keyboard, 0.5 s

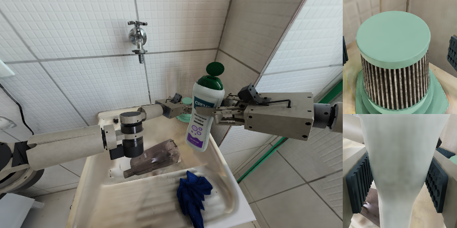R 91 203 235, -70 41 59, 65 0 76, 34. L 77 353 434, 60 40 69, 77 -4 -64, 75. Base. Camera 445, 0 70 71, 100 0 0

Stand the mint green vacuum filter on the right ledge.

R> x34 L> a7 r22 s8
